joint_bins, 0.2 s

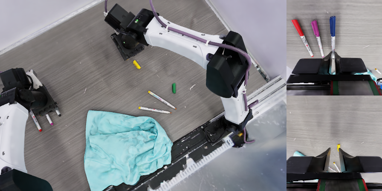R joints 23 125 105 -49 0 21, 435 -107 66, 32 13 -94, 5 -99 -12, 32. L joints -8 122 93 -50 -2 -8, 415 251 35, 21 0 -98, 1 -100 0, 9. Camera 157 2 752, 16 -10 -98, -53 -85 0

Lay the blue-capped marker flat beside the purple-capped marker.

128 133 134 122 130 128 93 128 129 123 133 129 128 0
